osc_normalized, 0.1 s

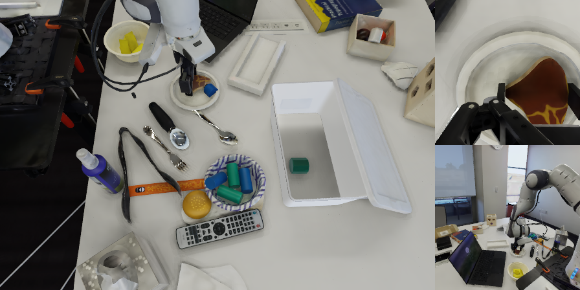R 491 -6 20, 0 0 -100, 19 98 0, 68. Camera 537 -553 689, 3 45 -89, 100 -6 0

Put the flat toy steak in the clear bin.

[0.059, -0.037, 0.107, -0.014, -0.011, 0.035, 0.35]
